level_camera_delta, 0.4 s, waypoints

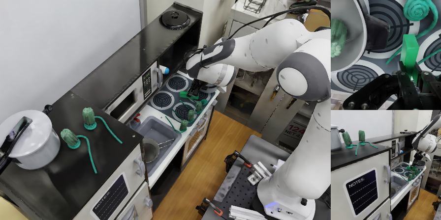R 115 921 766, -35 93 8, -22 -1 -97, 15. Camera 964, 0 81 59, 100 0 0

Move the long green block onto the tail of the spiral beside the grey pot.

R497509507501497500485
